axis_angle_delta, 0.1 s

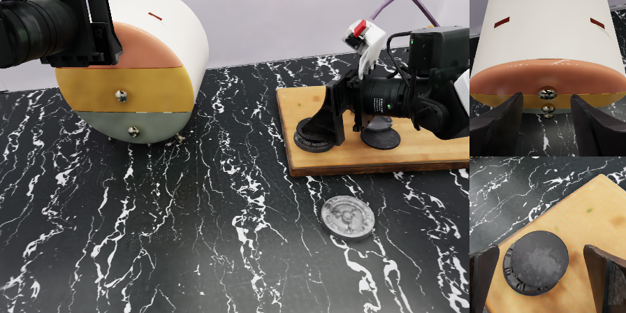R 426 -176 76, 67 69 -27, 72 -70 -2, 88. L 437 168 233, 94 -19 -27, -20 -98 0, 51. Camera -49 4 433, 73 -3 -68, -10 -99 -6

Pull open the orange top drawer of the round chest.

right gripper: 8.9
left position: 0.5 -0.2 -0.2; rotation: 0.05 1.00 0.03 0.5; gripper: 4.5
